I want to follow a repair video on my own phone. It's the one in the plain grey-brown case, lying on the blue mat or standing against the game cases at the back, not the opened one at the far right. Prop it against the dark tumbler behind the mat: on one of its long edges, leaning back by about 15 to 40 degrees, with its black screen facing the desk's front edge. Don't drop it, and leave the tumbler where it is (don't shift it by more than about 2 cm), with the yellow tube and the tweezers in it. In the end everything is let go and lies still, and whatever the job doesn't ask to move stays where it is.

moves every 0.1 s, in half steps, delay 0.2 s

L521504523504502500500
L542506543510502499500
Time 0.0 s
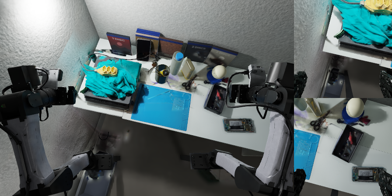C571 R592655309501589546600498503094 L414654307500589545600500498094

L557508562513502499500
L541504555513498499500
L537502561514494500500
L539504565517494499500
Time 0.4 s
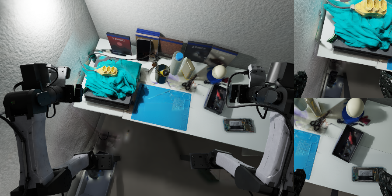C571 R592655309501589546600498503094 L421655312503588547600500494094

L553506576517496499500
L539504562515496498500
L536500566517494499500
L541498566519494500500
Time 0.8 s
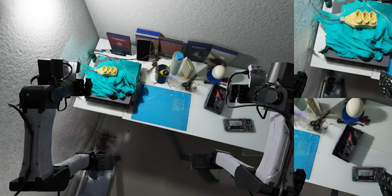C571 R592655309501589546600498503094 L429657320504586551600500492094

L555500578520498498500
L543502563515496498500
L539502565517496499500
L544498568520496498500
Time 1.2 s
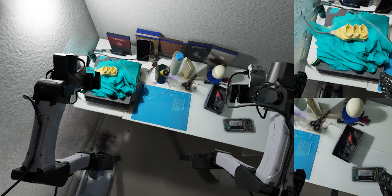C571 R592655309501589546600498503094 L436659328505583556600500491094

L558498577522498499500
L543500563517496499500
L542496564518496497500
L545488571521496497500
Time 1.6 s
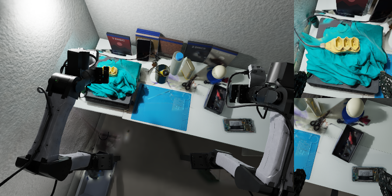C571 R592655309501589546600498503094 L444661336505580560600501490094

L558488580524498496500
L548484566521498497500
L548474570527498495500
L550464574529496495500
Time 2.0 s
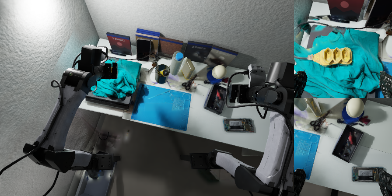C571 R592655309501589546600498503094 L451665344506578562599501489094

L563464587531498496500
L550470570525498494500
L550474570525498494500
L549470572525498494500
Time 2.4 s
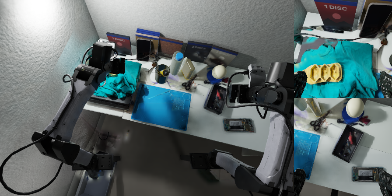C571 R592655309501589546600498503094 L459666353507574567599502488094

L562468585529498495500
L553470569525498494500
L551478565525498494500
L552480571525498494500
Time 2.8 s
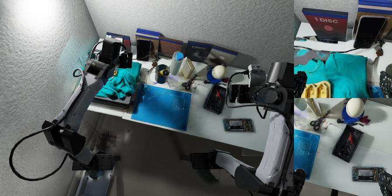C571 R592655309501589546600498503094 L467668362508569572599502487094

L562480582529498495500
L553480566525498494500
L549492564525500494500
L547494568525500494500
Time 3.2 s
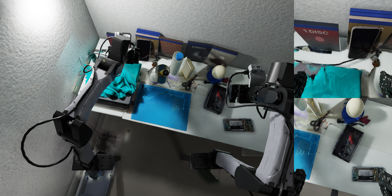C571 R592655309501589546600498503094 L474671370509565576599503486094

L547494572526500493500
L550506570525500494500
L548510563524500496500
L544504558524500496500
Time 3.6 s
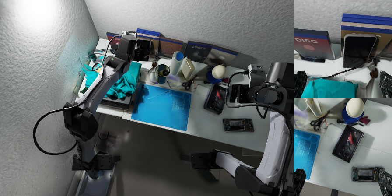C571 R592655309501589546600498503094 L480676378510561579599502486094

L532488546524500496500
L525484542522500495500
L523480538522500495500
L522490536518500497500
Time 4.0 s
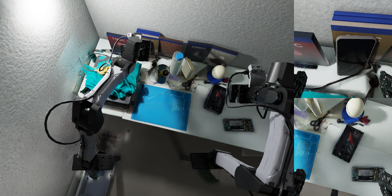C571 R592655309501589546600498503094 L485683384511558581599502485094

L522498533515500498500
L521496530514500500500
L521490527515500498500
L521484527515502498500
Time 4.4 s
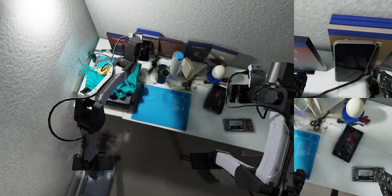C571 R592655309501589546600498503094 L486685387511555583599502485094

L521484527515502498500
L519486526515502498500
L518484523515500498500
L516480520513500499500
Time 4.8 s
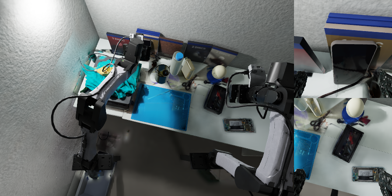C571 R592655309501589546600498503094 L487687388511554583599502485094

L515478517513500499500
L514478516513500499500
L514480516513500499500
L514480516510500499500
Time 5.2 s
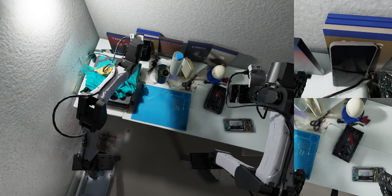C571 R592655309501589546600498503094 L487688389512553584599502485094

L511484512508500498500
L507486507506500499500
L502492504
L499496502
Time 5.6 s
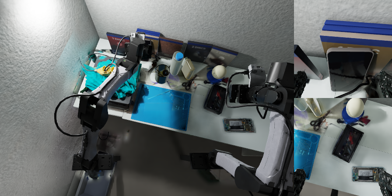C571 R592655309501589546600498503094 L489686391512550586599502485094

hold
hold
hold
hold
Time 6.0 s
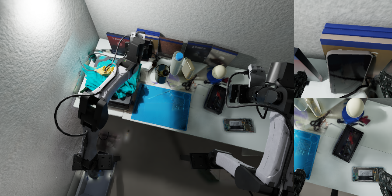C571 R592655309501589546600498503094 L489685391512549587599502485094

L505508503502500501500
L508514505505500503500
L514522509507500504500
L518526509507502504500
L515530510507502504500
L512530510507502504500
L508528514
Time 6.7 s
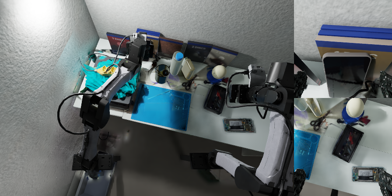C571 R592655309501589546600498503094 L491686392512546588599503485094

L506526516
L505526518
L503516521
L502508520
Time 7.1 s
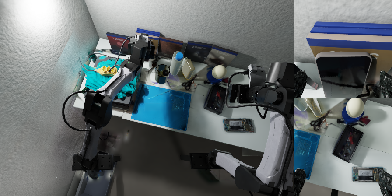C571 R592655309501589546600498503094 L493691395512544589599506484094

L500508519
L497510517
L496516514
L496520514
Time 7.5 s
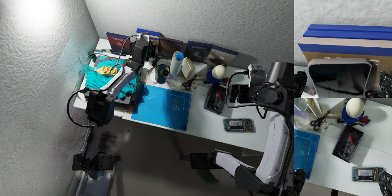C571 R592655309501589546600498503094 L494692398512542590599505484094

L495522511493500503500
L496522507493500503500
L492524502492500502500
L489524498491500504500
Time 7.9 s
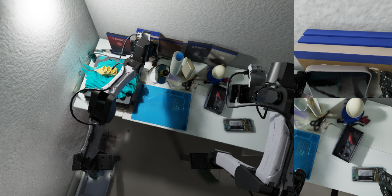C571 R592655309501589546600498503094 L495691400512541591599505484094

L489524498491500504500
L489522498491500504500
L489524498492500502500
L491522499492500502500
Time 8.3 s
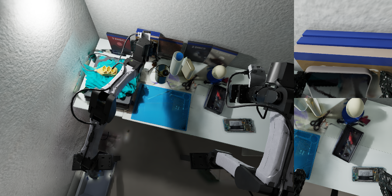C571 R592655309501589546600498503094 L495692401512541591599505484094

L491516499
L493510500
L496502500
hold
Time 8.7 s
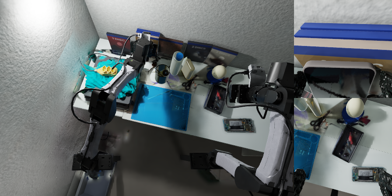C571 R592655309501589546600498503094 L495694400511544589599506484094

L503496499
L504496500
L504496500
L503496499
L503496499
L503496499
L503496499
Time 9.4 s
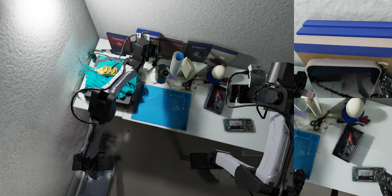C571 R592655309501589546600498503094 L494695401511545589599507485094

hold
L502496501500504500500
L502498504500508500500
L502498504500508500500
L500496504
L497496505501502503472
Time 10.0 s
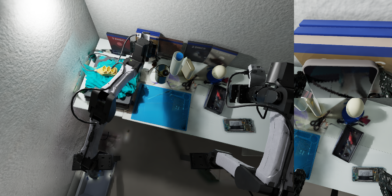C571 R592655309501589546600498503094 L495695400513545588598505483094

L498496503501502503472
L499498502501502503484
L498498503501502503484
L498498503501502503484
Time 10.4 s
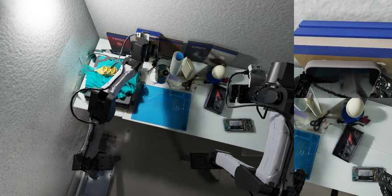C571 R592655309501589546600498503094 L494695401514545588598505482083

L497482501513500501490
L497466498524500499490
L495440497538498496490
L495414492546498494490
